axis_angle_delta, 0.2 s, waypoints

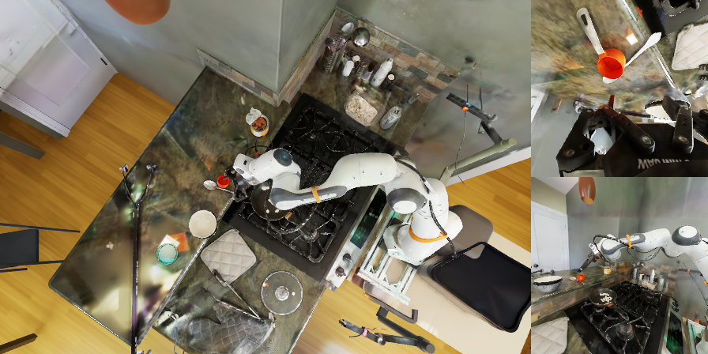R 787 267 273, 46 48 -74, -78 62 -8, 78. Camera 520 386 1540, 12 -19 -97, -85 -53 0

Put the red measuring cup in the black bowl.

position: 1.6 -5.3 -0.9; rotation: 0.39 0.15 0.91 11.2; gripper: 7.8
